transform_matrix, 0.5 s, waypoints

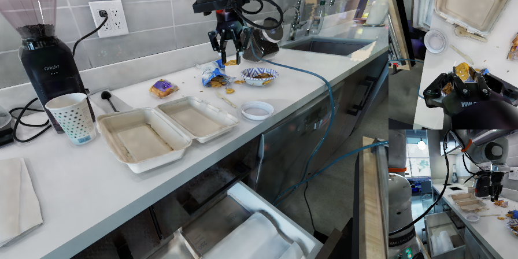R 526 -128 128, -9 -1 -100, 99 7 -9, 41. Camera 246 444 290, 52 -65 -56, -81 -58 -7
matrix: -0.072 0.993 -0.093 0.526 0.997 0.071 -0.012 -0.128 -0.005 -0.094 -0.996 0.128; gripper: 0.041

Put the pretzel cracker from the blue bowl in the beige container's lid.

matrix: -0.065 0.993 -0.095 0.529 0.998 0.065 -0.007 0.070 -0.001 -0.095 -0.995 0.099; gripper: 0.042
